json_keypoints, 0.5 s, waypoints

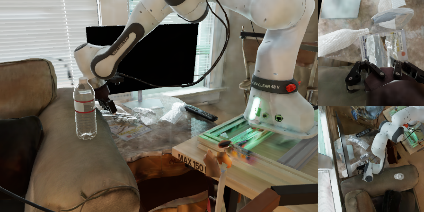R 644 183 301, -7 -31 -95, -99 13 3, 75. Camera -329 780 781, 68 -63 -36, -68 -73 0
{"arm": {"points": [652.6, 220.6, 414.7, 691.2, 176.6, 299.8, 597.5, 189.3, 302.4]}}

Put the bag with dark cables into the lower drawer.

{"arm": {"points": [655.0, 222.0, 414.6, 670.5, 182.1, 300.7, 630.8, 186.8, 300.6]}}
